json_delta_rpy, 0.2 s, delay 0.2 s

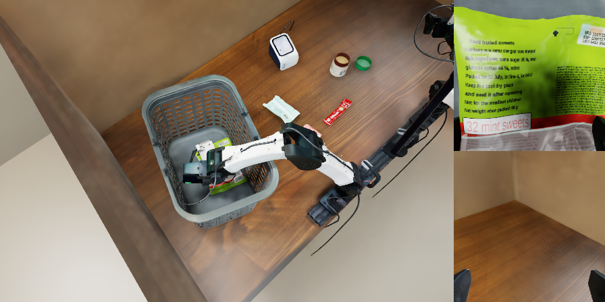R 209 -432 243, 74 -65 -18, -66 -75 0, 95. L 353 532 51, 44 -32 -84, -27 -94 21, 93. Camera -71 844 1190, 35 -30 -89, -65 -76 0

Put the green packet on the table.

{"left": {"position": {"x": -0.5, "y": -0.8, "z": 0.3}, "rotation": {"roll": -0.3, "pitch": 0.1, "yaw": 0.1}}}
